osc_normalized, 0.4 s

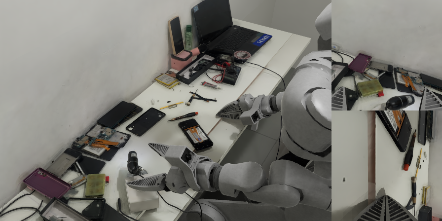R 356 -254 11, 83 0 -55, 55 1 83, 0. L 353 264 186, 93 1 -38, 12 -95 27, 119. Camera -79 780 926, 43 -64 -63, -83 -55 -1

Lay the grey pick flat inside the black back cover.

[-0.014, -0.002, -0.001, 0.000, 0.000, 0.000, 1.00, 0.000, 0.000, 0.000, 0.000, 0.000, 0.000, -0.98]
